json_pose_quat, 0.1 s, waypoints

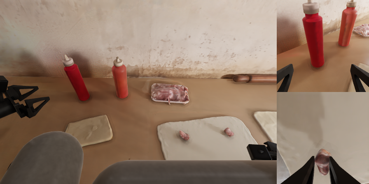R 203 -339 63, 4 25 -97, 99 -15 0, 22. L 431 446 184, 77 -60 -21, -62 -79 -1, 89. Base. Camera 65 61 573, 70 0 -72, 0 -100 0
{"right": {"position": [0.203, -0.339, 0.063], "rotation": [0.083, -0.753, -0.645, -0.100], "gripper": 0.022}, "left": {"position": [0.431, 0.446, 0.184], "rotation": [0.202, 0.733, -0.257, 0.596], "gripper": 0.089}, "base": [0.000, 0.000, 0.000]}

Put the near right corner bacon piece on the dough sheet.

{"right": {"position": [0.197, -0.345, 0.041], "rotation": [0.079, -0.760, -0.637, -0.102], "gripper": 0.017}, "left": {"position": [0.431, 0.447, 0.184], "rotation": [0.201, 0.734, -0.257, 0.595]}}
